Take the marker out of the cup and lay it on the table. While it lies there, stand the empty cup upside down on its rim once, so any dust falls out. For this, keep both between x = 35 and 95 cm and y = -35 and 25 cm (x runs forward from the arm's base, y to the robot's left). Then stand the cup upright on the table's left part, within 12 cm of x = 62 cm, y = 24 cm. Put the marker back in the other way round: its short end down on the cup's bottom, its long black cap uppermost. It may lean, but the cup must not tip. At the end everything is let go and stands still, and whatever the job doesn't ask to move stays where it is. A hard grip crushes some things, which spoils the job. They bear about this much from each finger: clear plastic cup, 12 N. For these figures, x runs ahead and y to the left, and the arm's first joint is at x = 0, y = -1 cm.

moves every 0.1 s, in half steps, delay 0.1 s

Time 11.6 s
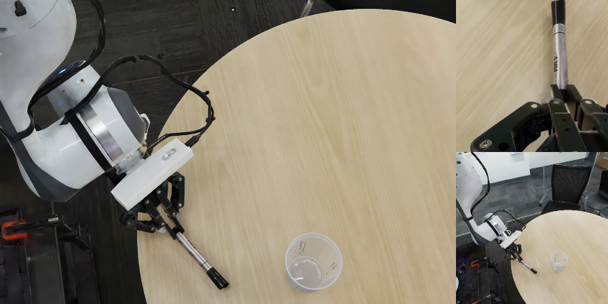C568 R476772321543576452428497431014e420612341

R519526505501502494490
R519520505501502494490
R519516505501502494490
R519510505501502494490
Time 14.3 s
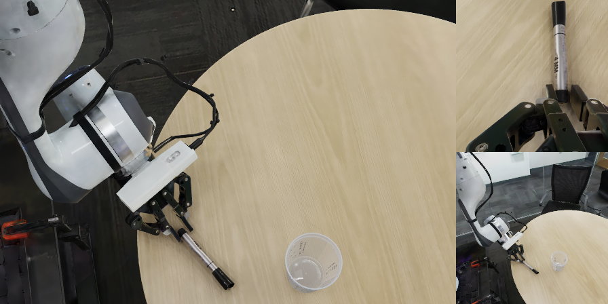C568 R479776322545575452427500431028e421617344

hold
hold
hold
hold
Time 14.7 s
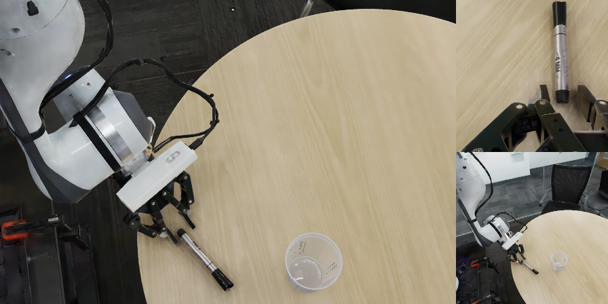C568 R479776322545575452427500431036e421617344

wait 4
R497476505
R493456507
R494420513
R494392517498500500500
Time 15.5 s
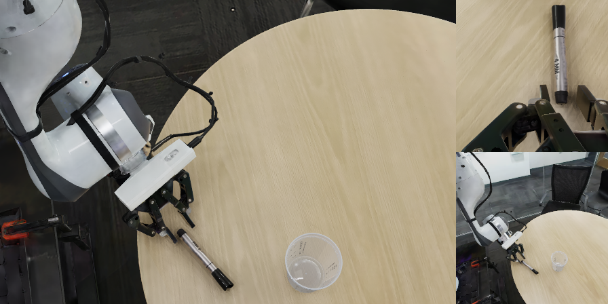C568 R479773322546574452427501431036e420615343

R534388512489502495500
R569394503483506490500
R604420494476508487540
R626446491474508485540
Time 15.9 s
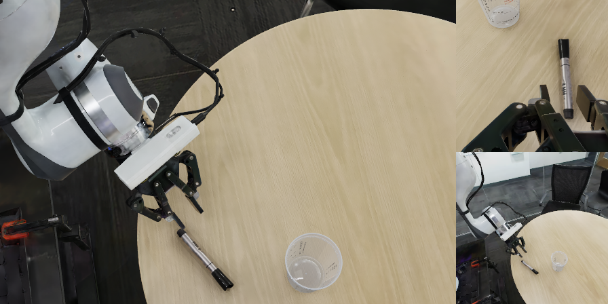C568 R483759324550570449427503432036e417605336

R642466493472508484540
R652482493470508484540
R648508492467510482531
R640532493465510481521
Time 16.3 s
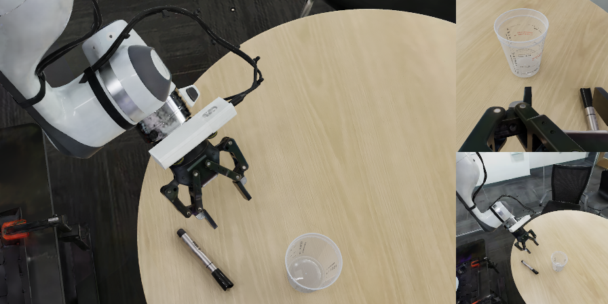C568 R504746322555555438424503435073e419607337

R604570496465506483512
R573602500465504483500
R543614502470502486500
R523614507474502487500
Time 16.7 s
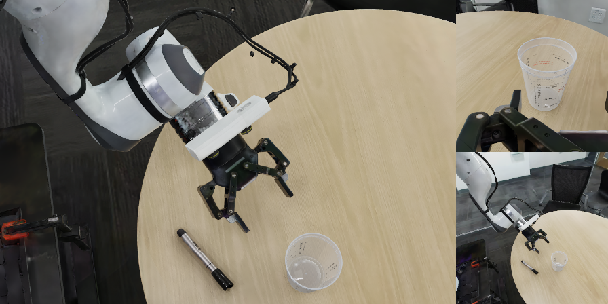C568 R518749320559538429422502437089e423621345

R511590509483502492500
R507564509491502495500
R505544507
R501532506
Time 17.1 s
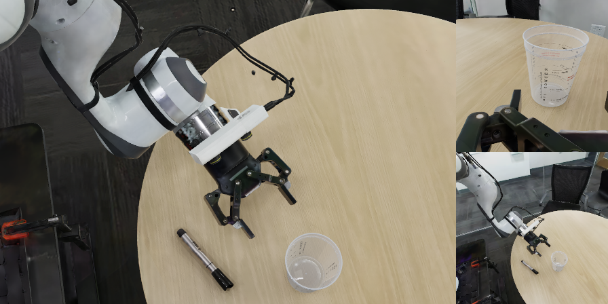C568 R520758321561529426423500436089e425635351

R498528502500506502500
R496530499501506504500
R496528499499504504500
R498524498
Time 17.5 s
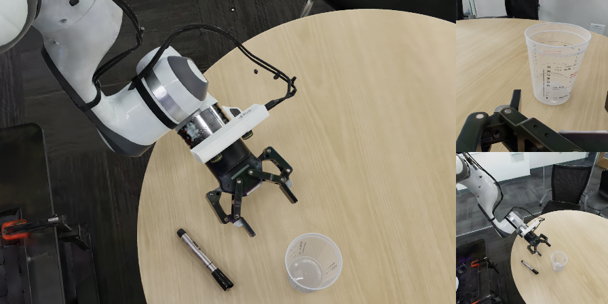C568 R520759321561528426422502437089e425636351

R500518498
R502508498
hold
hold
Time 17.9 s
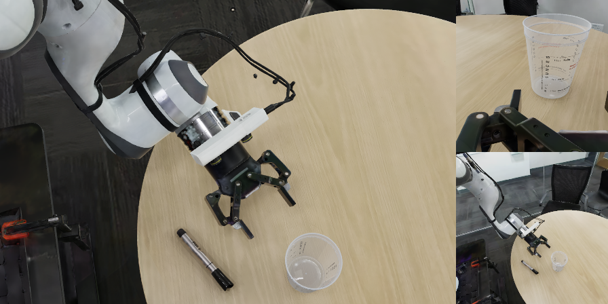C568 R520762321560528425422500438089e425639352

R500496500
R496496501
R494496501
R494496501
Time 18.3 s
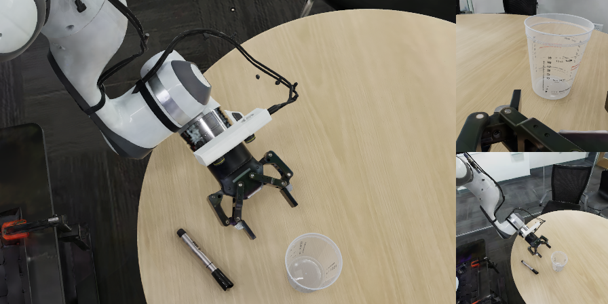C568 R521762321560529425422499438089e426639351

R496494501
R496494501
R498494498
R496496499
R495496497
R495498497
R495498497
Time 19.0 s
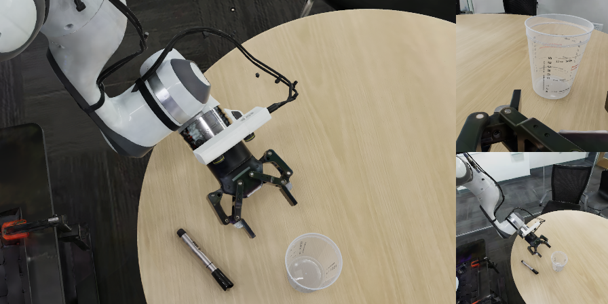C568 R521762321559529425422500438089e426639351

hold
hold
hold
hold
